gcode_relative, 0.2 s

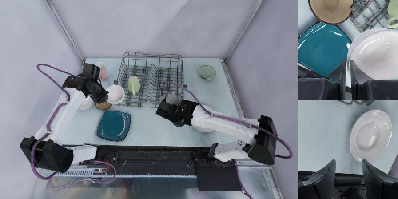R 186 -146 158, 58 -19 -79, 35 -82 45, 42. L 270 262 204, 42 8 -90, 64 -73 23, 4. Camera -119 12 855, 51 2 -86, 1 -100 -2

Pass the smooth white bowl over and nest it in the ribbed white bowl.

T1 G91 G1 X-5.3 Y-4.9 Z-7.6 A-3.5 B-0.4 C1.0 S41.8
T2 G91 G1 X3.3 Y22.8 Z-2.3 A-0.3 B-0.2 C5.5 S0.0
